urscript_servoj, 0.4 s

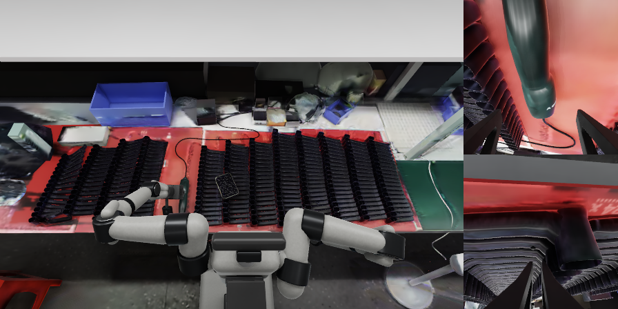R joints -18 99 -81 -134 -117 8 -23, 225 -238 57, 50 16 -85, -15 98 9, 8. L joints -52 78 -80 -103 -88 -27 -3, 339 320 100, 31 -20 -93, 7 98 -19, 67. Camera -124 41 1289, 50 1 -86, 2 -100 1
servoj([-0.3139, 1.7363, -1.4092, -2.3398, -2.0350, 0.1367, -0.4046]) # right
rq_move(233) # right
servoj([-0.9090, 1.3687, -1.3942, -1.7960, -1.5432, -0.4645, -0.0592]) # left
rq_move(64) # left

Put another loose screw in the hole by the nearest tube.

servoj([-0.4145, 1.7204, -1.3441, -2.4789, -1.6056, 0.0094, -0.4848]) # right
rq_move(215) # right
rq_move(61) # left
